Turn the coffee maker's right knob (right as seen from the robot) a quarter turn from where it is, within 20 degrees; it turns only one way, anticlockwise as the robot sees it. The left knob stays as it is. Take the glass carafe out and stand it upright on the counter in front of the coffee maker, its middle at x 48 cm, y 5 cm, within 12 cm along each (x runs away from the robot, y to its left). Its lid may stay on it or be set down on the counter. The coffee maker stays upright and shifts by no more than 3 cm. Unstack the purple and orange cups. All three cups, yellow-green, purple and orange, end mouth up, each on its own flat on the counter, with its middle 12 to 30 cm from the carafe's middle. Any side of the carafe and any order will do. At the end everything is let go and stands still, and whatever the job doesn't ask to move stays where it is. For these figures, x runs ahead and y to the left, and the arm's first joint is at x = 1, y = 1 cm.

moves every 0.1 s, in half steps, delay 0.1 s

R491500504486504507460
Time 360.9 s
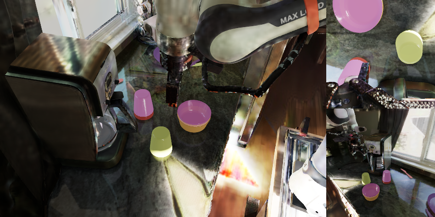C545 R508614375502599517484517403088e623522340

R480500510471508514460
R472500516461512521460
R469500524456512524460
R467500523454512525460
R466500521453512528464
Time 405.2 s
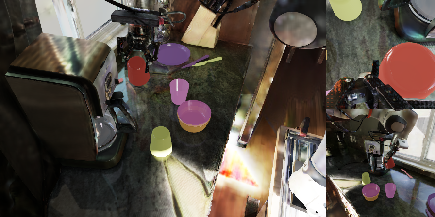C545 R478622414490593463402497518065e572540359

R547478405537494502490
R551496401530492503490
R556502401529492504490
R557504403529492504490
R554502393529490505490
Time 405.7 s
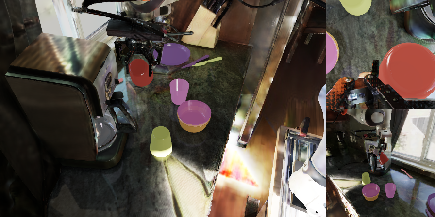C545 R482617401495599490401497514065e590528351

R551500386532488506490
R547498387530486507490
R546496386530486507490
R545496388532486506490
R544498396532486506490
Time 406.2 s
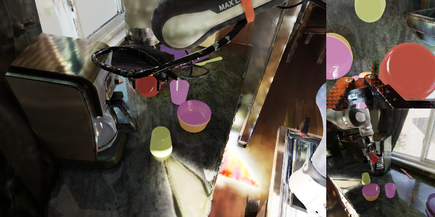C545 R489617384497599513401496510065e605524353

R544498396532484506490
R544498396533484504490e560494490
R545496402532486502490e550494489
R549500404536486500490
R549504409538486499490
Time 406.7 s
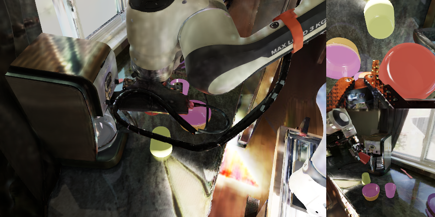C545 R494617366496594534400494504065e612523351

R548508416538486499490
R543524421535486498490
R540538427535488498490
R536554429537488497490
R526544449528488497490
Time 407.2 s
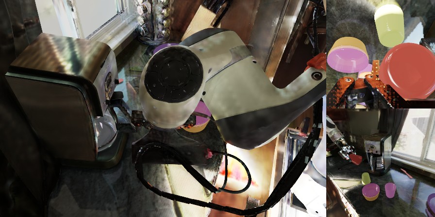C545 R500621351495584554400495500065e611523346

R521556456523488497490
R518562464521490498490
R518574464523490497490
R518562469519490497490
R516568465521488497490
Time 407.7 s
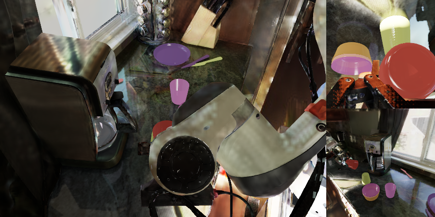C545 R503633344495576565400496497065e604524340

R516570465521488497490
R517578462521488497490
R514564466519488497490
R514566466519488497490
R512564465519490497490
